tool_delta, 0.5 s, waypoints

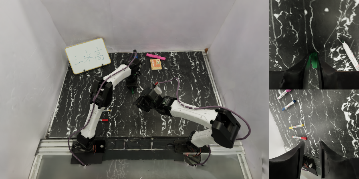R -9 824 391, -45 70 56, 69 66 -28, 30. L -45 939 565, 0 99 17, 100 -1 2, 13. Camera 954, -3 86 51, 100 3 0

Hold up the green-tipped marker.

R573514560479476444506 L503478443486496511487
